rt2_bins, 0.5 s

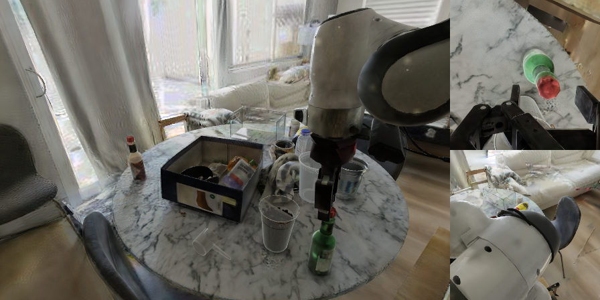R 293 121 180, -9 -3 -100, -37 93 0, 64. Camera 120 511 510, 71 -54 -46, -62 -78 -3

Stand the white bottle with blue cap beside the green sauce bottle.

0 191 53 158 127 128 95 71
